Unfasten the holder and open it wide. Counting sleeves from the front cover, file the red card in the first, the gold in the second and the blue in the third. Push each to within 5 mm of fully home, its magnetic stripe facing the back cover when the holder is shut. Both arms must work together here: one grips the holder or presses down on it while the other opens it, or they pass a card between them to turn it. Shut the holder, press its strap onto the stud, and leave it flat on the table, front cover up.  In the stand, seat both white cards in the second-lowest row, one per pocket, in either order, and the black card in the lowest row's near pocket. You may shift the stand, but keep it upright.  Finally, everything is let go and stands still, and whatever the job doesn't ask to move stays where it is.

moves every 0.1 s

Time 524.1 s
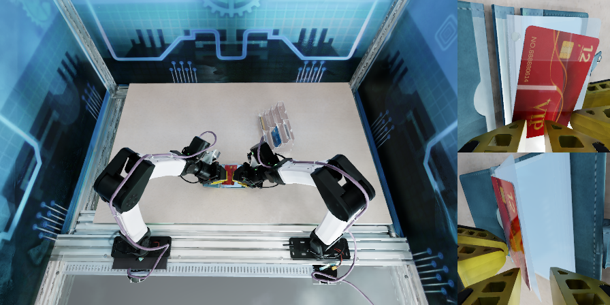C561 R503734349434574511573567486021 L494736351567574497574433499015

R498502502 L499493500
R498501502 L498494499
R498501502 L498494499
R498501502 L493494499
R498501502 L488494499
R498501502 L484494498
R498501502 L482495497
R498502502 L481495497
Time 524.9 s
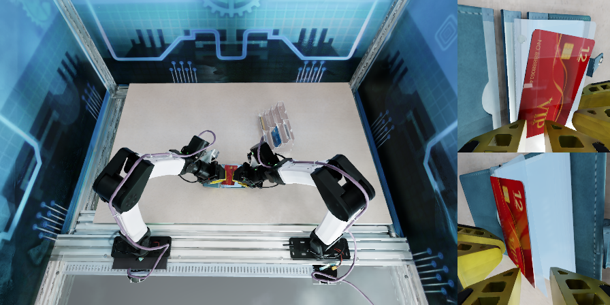C561 R503734349434574511573567486021 L492736352566575498575433500015

R498501502 L485498495
R498501502 L488501493
R498502502 L490501492
R498502502 L490504492
R498501502 L490505494
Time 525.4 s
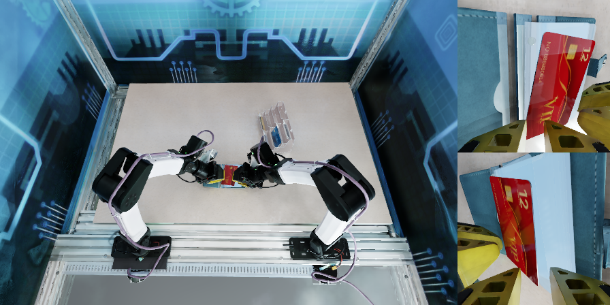C561 R503734349434574511573567486021 L491737352566575498575434500015

R498501502 L490506494
R498502502 L492504495
R498502502 L492503496
R498501502 L492503496
R498501502 L492503495
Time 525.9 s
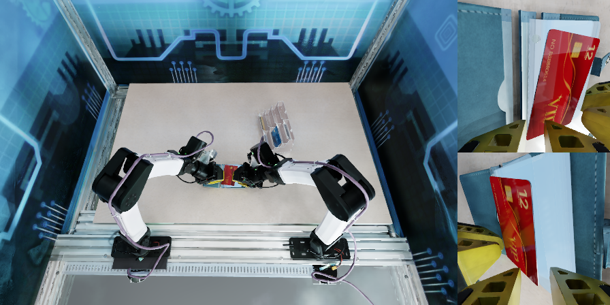C561 R503734349434574511573567486021 L490737352566575498575434500015

R498501502 L492503495
R498502502 L494501496
R498501502 L498498498
R499501502 L500497499
R499502502 L500497499
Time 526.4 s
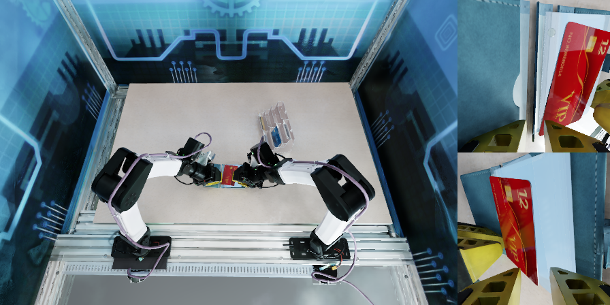C561 R503734349433574511572567486021 L488739351566575497575434499015

R499502502 L500497499
R498501502 L500497500
R499502502 L500497500
R499501502 L500497500
R498502502
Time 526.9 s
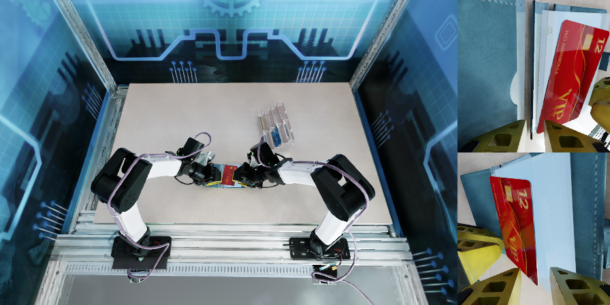C561 R503734349433574511572567486021 L488738351567574497574433499015

R498502502
R499501502
R499501502
R498502502
R498501502 L502501500
R499501502 L505501500
R499502502 L507501500
R498502502 L509501500
R499502502 L510501501
R499501502 L511500502
R499502502 L512500502
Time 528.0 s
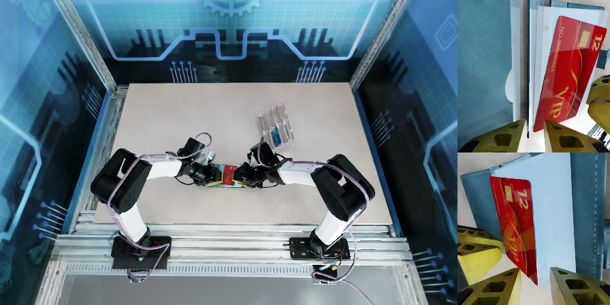C561 R503734349433574511572567486021 L489738350567574496574433499015

R498502502 L513500504
R499501502 L513500505
R498501502 L514500507
R499502502 L512500508
R499502502 L511500509
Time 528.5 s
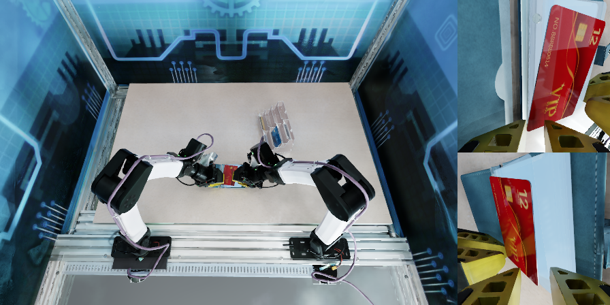C561 R503734349433574511572567486021 L490737349567574495574433499015

R499501502 L510500509
R498501502 L510501509
R499502502 L510501509
R499502502 L508501508
R499502502 L507499507
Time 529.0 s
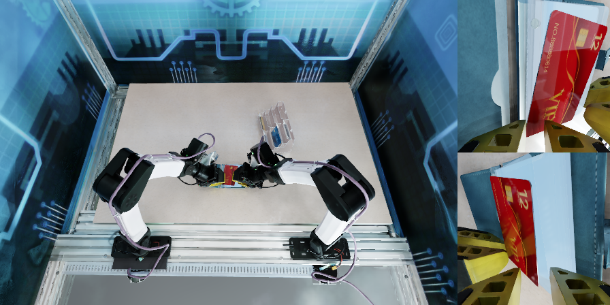C561 R503734349433574511572567486021 L491738349566575496575434501015

R499502502 L506499507
R499501502 L506499507
R499501502 L506499507
R499501502 L507498507
R499502502 L508497507
R499502502 L509497507
R499501502 L511496507
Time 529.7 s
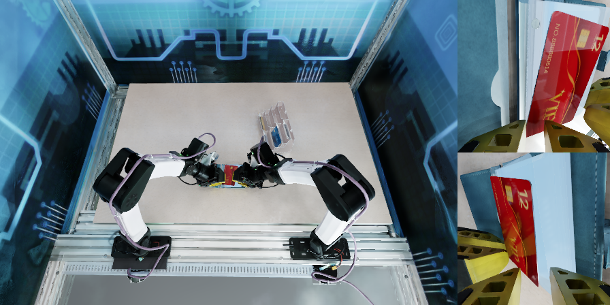C561 R503734349433574511572567486021 L491738349566575495575434501015

R499502502 L512496507503500499500
R499502502 L513495507503500498500
R498501502 L513495507503500498500
R499501502 L513495507503501497500
R498501502 L513495507503501497500
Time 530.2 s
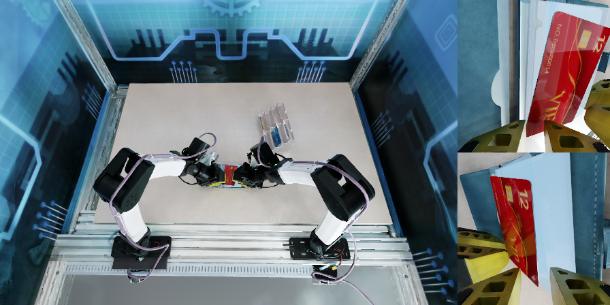C561 R503734349433574511572567486021 L491738349564576495576436502015

R498501502 L513495507504501497500
R498501502 L513495507504501497500
R498501502 L513495507504501497500
R498501502 L513495507504501497500
R498501502 L513495507504501497500
R498501502 L513495507504501497500
R498501502 L513495507504501497500
R498501502 L510495506504501497500
R498501502 L507495505504501497500
R498502502 L506495504504501497500
R498501502 L504496503504501497500
R498501502 L501496502504501497500
R498501502 L500496501504501497500
R498501502 L500496501504501497500
R498501502 L500496501504501497500
R498501502 L500496501504501497500
R498501502 L500496501504501497500
R498501502 L500496501504501497500
R498501502 L500496501504501497500
R498501502 L500496501504501497500
R498501502 L500496501504501497500
R498501502 L500496501504501497500
R498501502 L500496501504501497500
R498501502 L500496501504501497500
R498501502 L500496501504501497500
R498501502 L497496502504501497500
R498501502 L494496503504501497500
R498501502 L492496503504501497500
R498501502 L490496502504502497500
R498501502 L489496503503501497500
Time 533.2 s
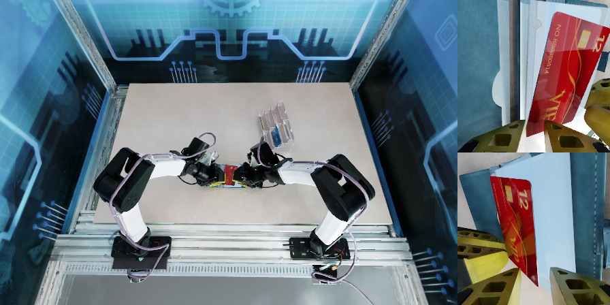C561 R503734349433574511572567486021 L491738350565576496576435502015

R498501502 L490496502503501498500
R498501502 L492497498502502498500
R499501502 L494497495502502498500
R499501502 L494497495501502498500
R498501502 L494498495
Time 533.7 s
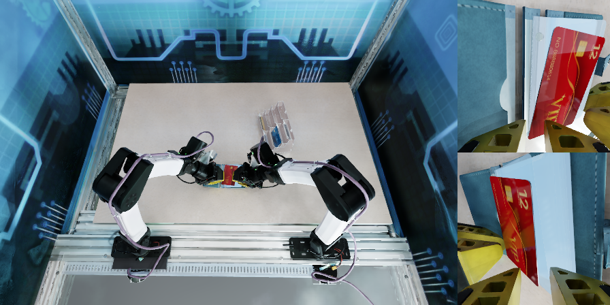C561 R503734349433574511572567486021 L490737351566575497575434501015

R498501502 L495499496
R498501502 L497500497
R499502502 L499500498
R498501502
R499501502
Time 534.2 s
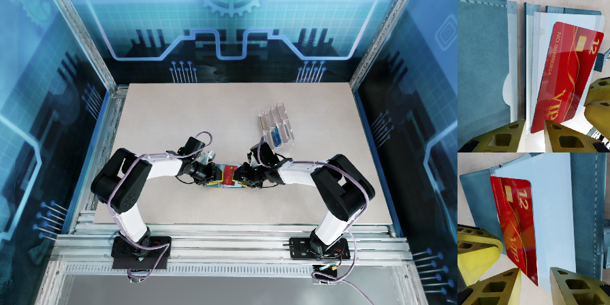C561 R503734349433574511572567486021 L489737351567574497575433499015

R499502502
R499501502
R498502502
R498502502
R499501502
R499501502
R498501502 L501501499
R498502502 L503501499
R499502502 L505501499
R499501502 L507501500
R498501502 L508501501
R499502502 L509501502
R499501502 L510501502
R498501502 L511501502
R499502502 L512501503
R499502502 L512501504
R499502502 L511501505
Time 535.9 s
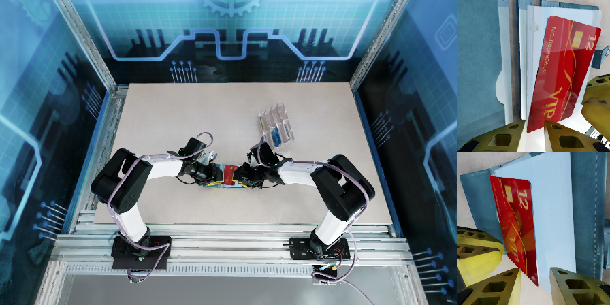C561 R503734349433574511572567486021 L490737350567574496574433499015

R498501502 L510501505
R499501502 L509501506
R499502502 L509501506
R499502502 L509501506
R499502502 L508502506
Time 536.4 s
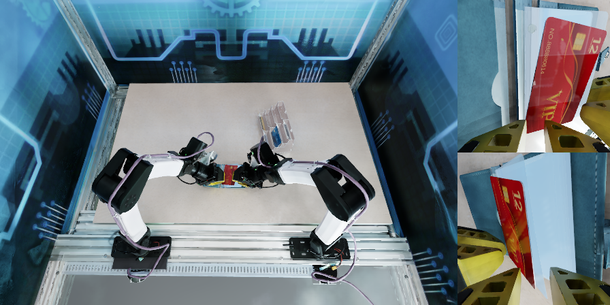C561 R503734349433574511572567486021 L491737350567575496575433500015

R499501502 L507501505
R499502502 L506499504
R499502502 L505499504
R499502502 L505499504
R499502502 L501498503
R499501502 L496498502
R499502502 L492498501
R499502502 L488498501
R499502502 L488498500
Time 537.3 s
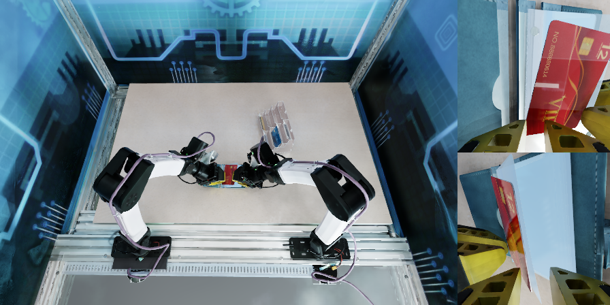C561 R502734349433574511572567486021 L491737351566575496575434502015

R499502502 L489498499
R499502502 L490498498
R499501502 L491498497
R499501502 L491498497
R499501502 L493501497
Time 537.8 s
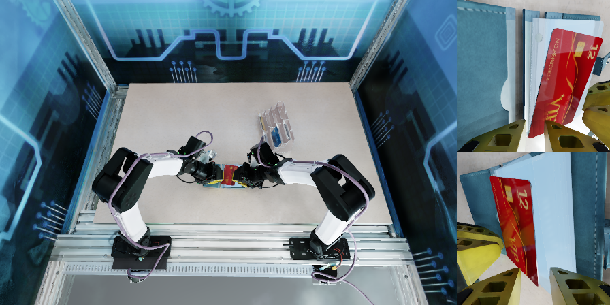C561 R502734349433574511572567486021 L490737352566575497575434500015

R499502502 L497504497
R499502502 L499504497
R499502502 L500504498
R499501502 L501504497
R499502502 L502504497
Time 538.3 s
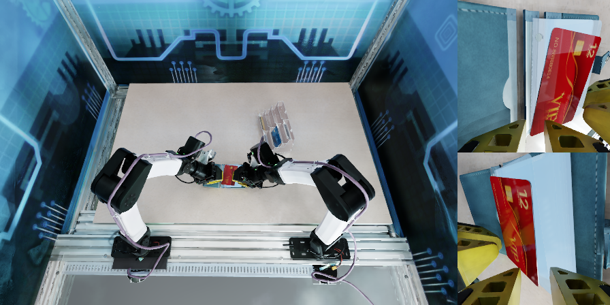C561 R502734349433574511572567486021 L489737352567574498574433499015

R499502502 L503504497
R499502502 L504504497
R499502502 L505504497
R499501502 L505504497
R499501502 L505504497
R499501502 L505504497
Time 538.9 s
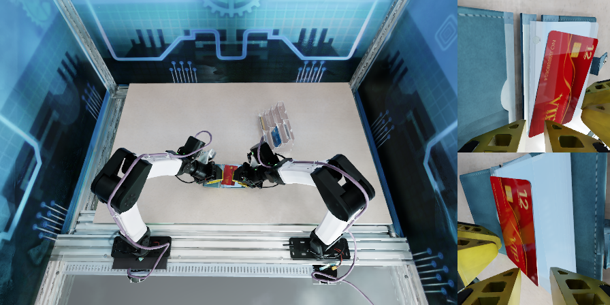C561 R502734349433574511572567486021 L490737352567574498574433498015

R499502502 L505505497
R499502502 L505505497
R499502502 L505505496
R499501502 L504505497
R499501502 L502505499
R499501502 L500504500
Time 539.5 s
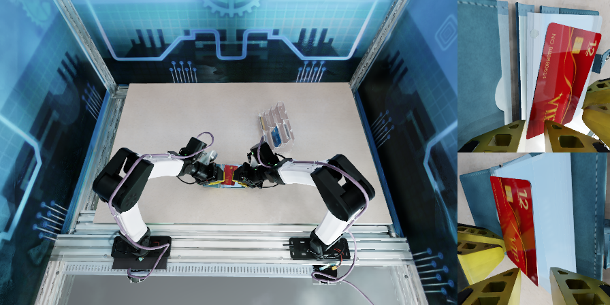C561 R502734349433574511572567486021 L491738351567574497574433499015

R499502502
R499502502
R499501502
R499502502
R499502502
R499501502
R499502502
R499501502
R499501502
R499501502 L501499501
R499502502 L501498500
R499501502 L501498500
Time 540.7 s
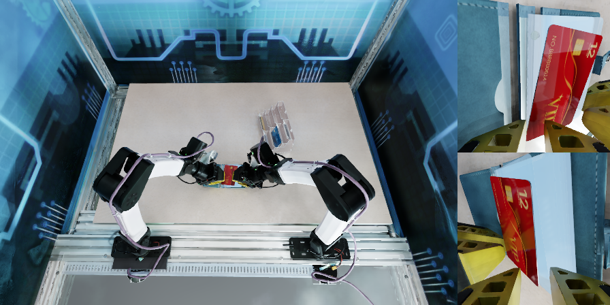C561 R502734349433574511572567486021 L491738351567574497574433500015

R499502502 L501498499
R499502502 L501497499
R499502502 L501496499
R499502502 L501496499
R499502502 L501496499
R499502502 L501496499
R499502502 L501496499
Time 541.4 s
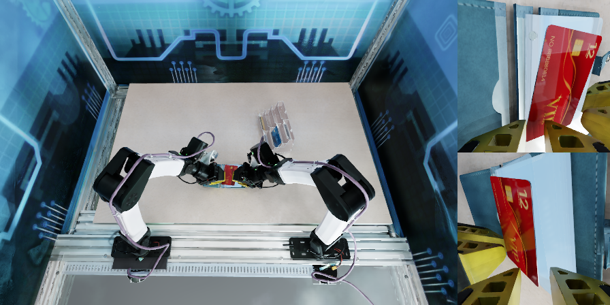C561 R502734349433574511572567486021 L491738351567575497575433500015

R499502502 L500496499
R499502502 L500496499
R499502502 L500497499
R499501502 L501497499
R499501502 L500497499
R499502502 L500497499
R499502502 L500497499
R499501502 L501497499
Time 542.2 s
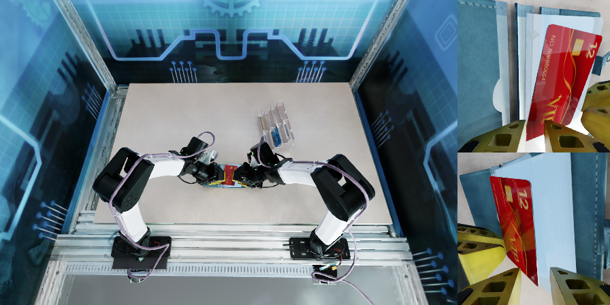C561 R502734349433574511572568486021 L491737351566575497575434500015

R499502502 L501497500
R499502502 L501498500
R499502502 L501498500
R499501502 L501498500
R499501502 L501498500
R499502502 L502498500
R499501502 L502498500
R499501502 L501498500
R499502502 L501498500
R499502502 L501498500
R499501502 L501498500
R499502502 L501499500
R499502502
R499502502
R499501502
R499502502 L503499500
R499501502 L504499499
R499502502 L505500498
R499502502 L507500498
R499502502 L508500497
R499502502 L509500497
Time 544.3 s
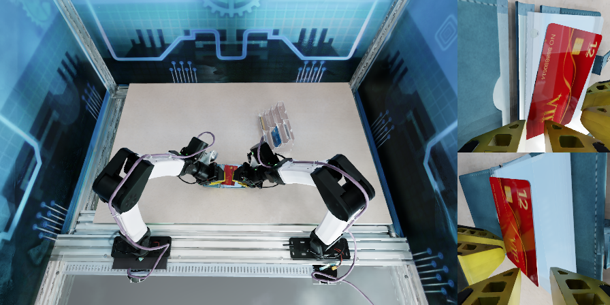C561 R502734349433574511572568486021 L491737351566575497576434501015

R499501502 L508500497
R499502502 L508500498
R499502502 L507500498
R499502502 L507499498
R499501502 L507499499
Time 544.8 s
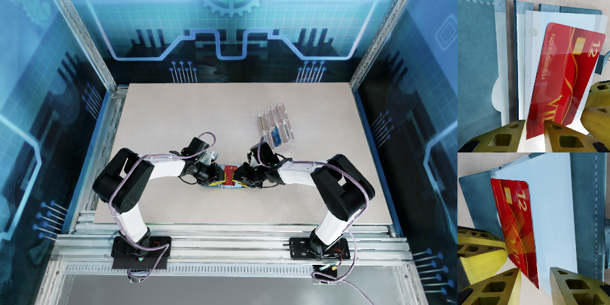C561 R502734349433574511572568486021 L492737350565576497576435502015

R499502502 L507499499
R499502502 L506499500
R499502502 L504499501
R499501502 L504499502
R499502502 L504499501
R499502502 L503499502
R501500501502500500494 L503499501
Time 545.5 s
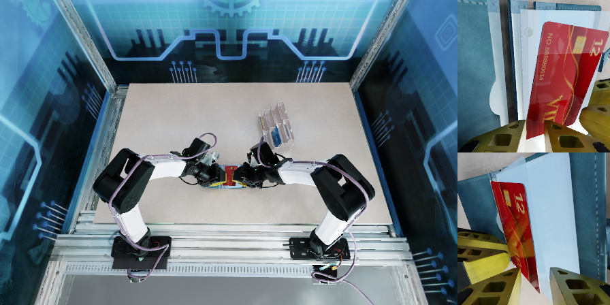C561 R502734349433574511572568486020 L492737350565576497576435501015

R503498500502500500494 L503499501
R503499500 L503499502
R502498501 L502500502
R501498500 L501500502
R501498500 L501500502
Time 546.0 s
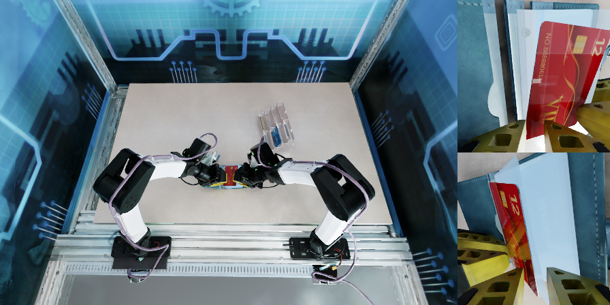C561 R503734349433574511572567485017 L493737349566575497575434500015

R501498500 L501500502
R501498500 L501499502
R501498500 L501499502
R501498500 L501499502
R501498500 L501499502
R501498500 L501499502
R501498501 L501499502
R501498501 L501500502
R501495500 L501499502
R500493500 L501500502
R500493500
R500493501
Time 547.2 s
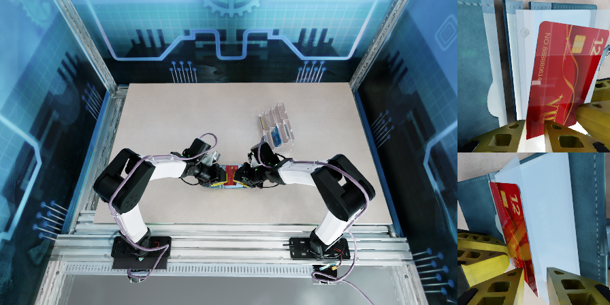C561 R503734349434574511573567485017 L493737350566575497575434500015

R499493501
R499493501
R499493501
R499493501
R499492501
R499493501
R499493501
R499492501
R499493501
R499493501
R499493501
R499493501
R497492501
R495491501
R495491501 L501500500
R495491501 L502499500
R495491501 L504499500
R495491501 L505499499
R495491501 L507499499
R495491501 L508499499
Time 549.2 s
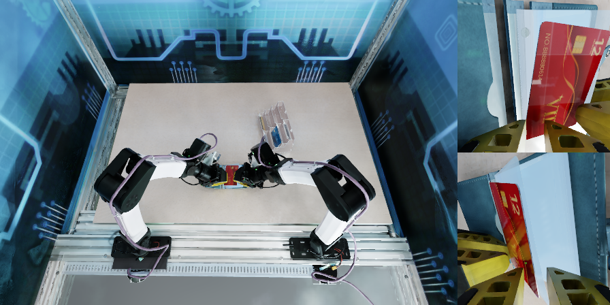C561 R503734349434574511573567485017 L494737350567574497575433501015

R495491501 L508499499
R495491501 L508498499
R495491501 L508498499
R495491501 L508498499
R495491501 L508498499
R495490501 L508498499
R495490501 L507498499
R495491501 L508498499
R495491501 L507498499
R495490501 L507498499
R495489501 L509498500
R495487501 L510497500
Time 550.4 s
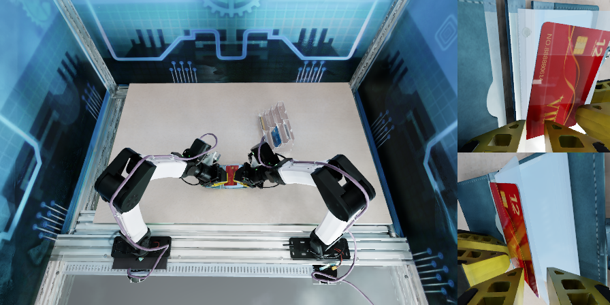C561 R503734349434575511573567485017 L494738350567574497575433502015

R495488501 L511497501
R495488502 L512497501
R494488502502499502500 L512496501
R493488502502499502500 L513496502
R493488502502499503500 L512496502
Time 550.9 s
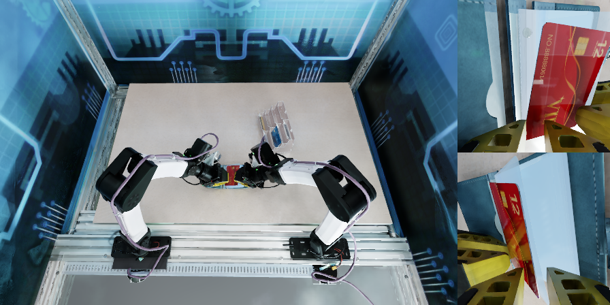C561 R504734349435575512574566484017 L495738350567575496575434502015

R493488502502499503500 L512496502
R492488502502499503500 L512496502503501500500
R492488502503499503500 L512496502503501500500
R492488502502499503500 L511496502503501500500
R492488502502499503500 L511496502503501500500
R492488502502499503500 L511496502503501500500
R492488502502499503500 L511496502503501500500
R492488502502499503500 L511496502503501500500
R492488502502499503500 L511496502503501500500
R492488502503499503500 L511496502503501500500
R492488502503499503500 L511496502503501500500
R492488502502499503500 L511496502503501500500
R493488502502499503500 L511495502503501500500
R493488501502499503500 L511496502503501500500
R492488502502499503500 L511496502503501500500
R492488502502499503500 L512494502503501500506
R492488502503499503500 L514493502503501500506
R492488502503499503500 L513493501503501501500
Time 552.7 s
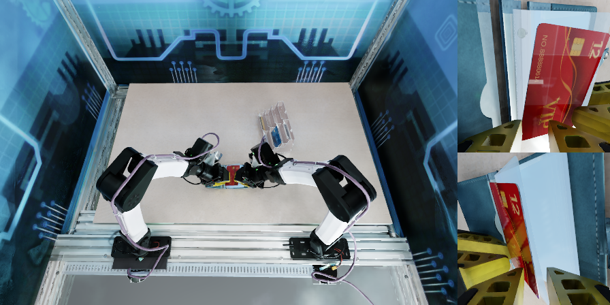C561 R504734349436576512574566484017 L495737350567574496575433503021

R492488502502499503500 L511494501503501501500
R491488501502498503500 L511494501503501501500
R490487501502498503500 L511494501503502500500
R488487502502499503500 L512494501503502500500
R487486502502499503500 L513494501503502500500
R485485502503499503500 L513494501503502500500
R484485502503499503500 L514493501503502500500
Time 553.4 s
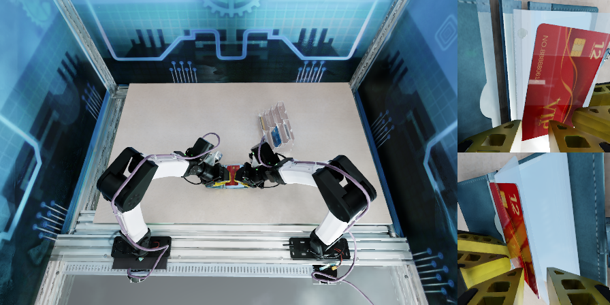C561 R504734349436576512574565484017 L496737350566575496575434503021

R485486502502499503500 L514493501503502500500
R485486502502498504500 L514493501503502500500
R485486501502498504500 L514493501503502499500
R485486501503498504500 L514493501503502499500
R485486502503498504500 L514493501504502499500
R485486502503498504500 L513493501504502499500
R485486501502498504500 L513493501504502499500
R485486501502498504500 L513493501504502499500
R485486502503498504500 L513493501504502499500
R485486502503498504500 L513493501504502499500
R485486502503498504500 L513493501503502499500
R485486501503498504500 L513493501503502499500
R487488501503498504500 L510493501504502499500
R489490501503498504500 L507494500503502499500
R491492501502498504500 L503495500503502499500
R493493501503498504500 L500496499504502499500
R492493501503498504500 L500496499503502499500
R494495501503498504500 L498497499503502499500
R496497501502498504500 L495497498503502499500
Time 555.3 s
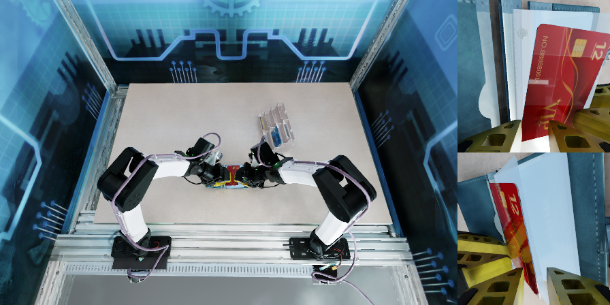C561 R504734349436576512575565484017 L496737350565576496576435503021

R496497501502498504500 L494497498503502499500
R498499501502498504500 L494498498503502499500
R500501500502498503500 L494498497503501499500
R500501500502498503500 L495498497503501500500
R498500499502498503500 L495498497503501500500
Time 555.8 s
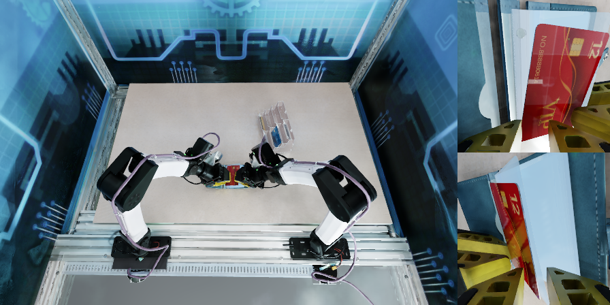C561 R504734349435575512573566484017 L496737350567574496575433502021

R498500499502498502500 L494498498503501501500
R498500499502498502500 L494498498503501501500
L494498498
L495499498
L495500498
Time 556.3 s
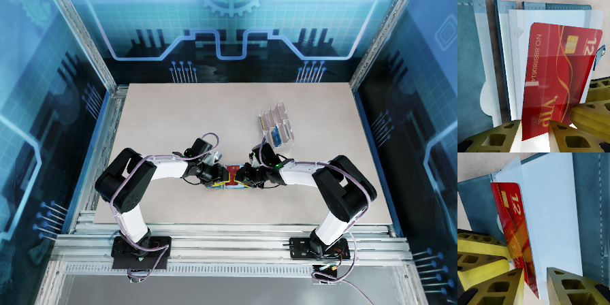C561 R504734349434574512572567485017 L495737350567574497574432499021

L496501498
L497501499
L497502499
L497502499
L497502499
R500501500501499500508 L498504499
R499501500501499500508 L499506499
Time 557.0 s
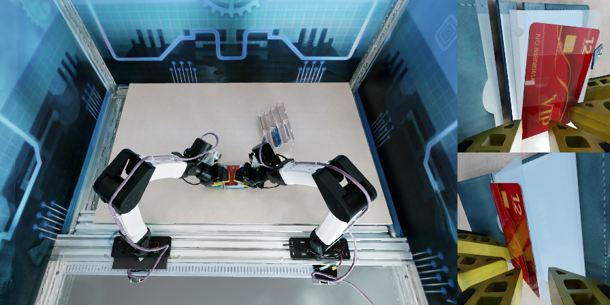C561 R504734349433573512572568485021 L495736350567574497574433499021

R499501500501499500506 L499506499
L499506499
L499506499
L499506499
R501502500 L499506499
R501502500 L499506499
R501502500 L499506499
R501502500 L499506499
R501502500 L499506499
L499506499
L499505499
R501502500 L499505499
L499504499
L499504499
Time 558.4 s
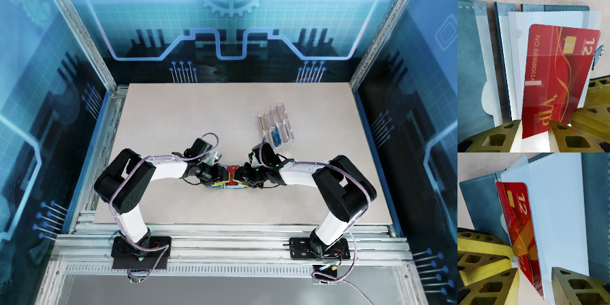C561 R503733349433573512572568486024 L495736350567574498574433498021

L498504499
L498504498
L497503498
L497503498
L497503498
L497503498
L497503498
L497503498
L497502498
L498502498
L498502498
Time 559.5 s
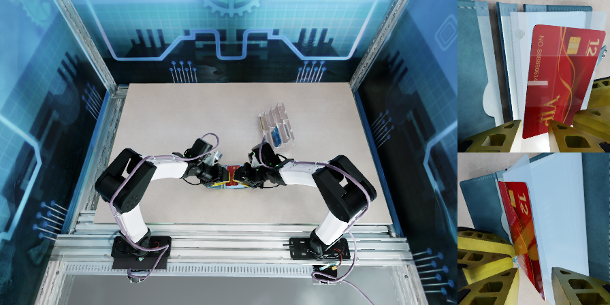C561 R503734349433573512572568486024 L495737350567574497574433499021

L499501498
L499501499
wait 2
L501500499
L502499499
L504499500
L505498500
L504498500
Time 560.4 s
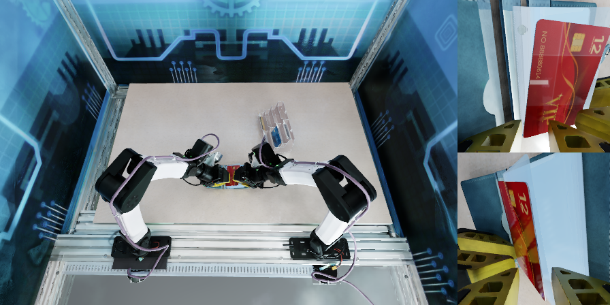C561 R503734349433573512572568486024 L495737349566575497575434500021

L504498501
L504497501
L504497500
L504497498
L503497498
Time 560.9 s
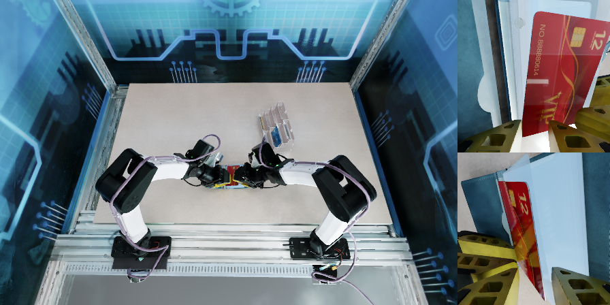C561 R503734349433573512572568486024 L496737348566575496575434500021

L502497498
L502497497
L502497496
L502497495
L502497495
